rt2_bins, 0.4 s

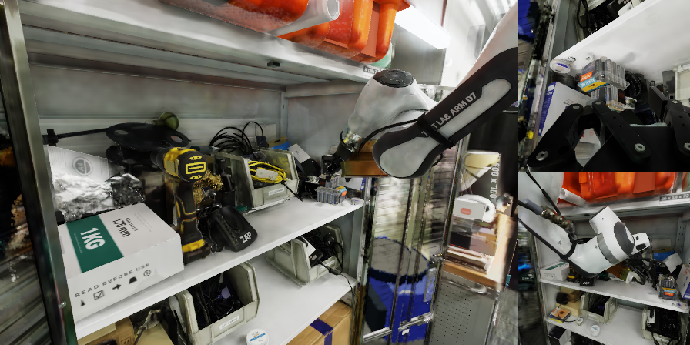R 705 -112 428, 61 -28 -75, 42 91 0, 56. Camera 167 442 603, 86 -46 -21, -47 -88 1

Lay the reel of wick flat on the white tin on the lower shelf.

0 123 92 117 127 126 113 109
